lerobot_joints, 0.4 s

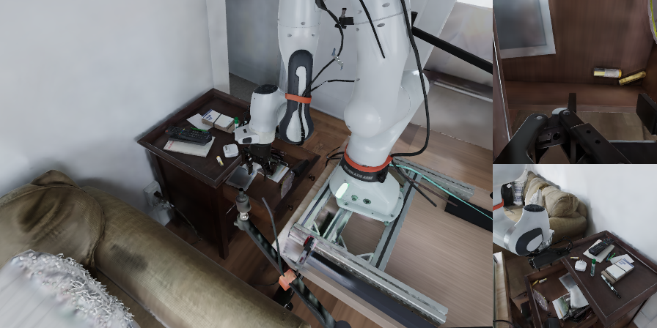R joints -14 25 12 -161 -39 184 -59, 308 86 281, -4 13 -99, -100 -6 3, 62. Camera -69 681 1090, 40 -56 -73, -81 -59 0
{"j1.pos": -14.2, "j2.pos": 25.0, "j3.pos": 12.2, "j4.pos": -161.4, "j5.pos": -38.5, "j6.pos": 184.5, "j7.pos": -58.8, "grip.pos": 71}

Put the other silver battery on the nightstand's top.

{"j1.pos": -3.8, "j2.pos": 37.6, "j3.pos": 0.5, "j4.pos": -159.8, "j5.pos": -39.9, "j6.pos": 198.6, "j7.pos": -67.7, "grip.pos": 71}
